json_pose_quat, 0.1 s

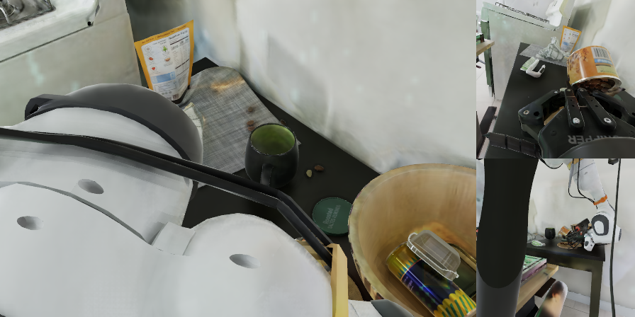R 393 -216 74, 23 96 -14, 95 -20 25, 6. Camera 117 -448 745, 45 53 -72, 76 -65 0
{"arm": {"position": [0.393, -0.216, 0.074], "rotation": [0.338, -0.530, -0.537, -0.563], "gripper": 0.006}}

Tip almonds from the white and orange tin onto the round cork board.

{"arm": {"position": [0.390, -0.217, 0.073], "rotation": [0.341, -0.529, -0.541, -0.558], "gripper": 0.000}}
